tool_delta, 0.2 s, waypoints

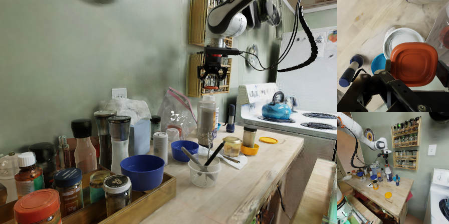R 205 54 908, -2 100 2, -100 -2 -1, 66. Camera 308, 0 19 98, 100 -2 0

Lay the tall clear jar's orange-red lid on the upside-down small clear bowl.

R495502501502502498482
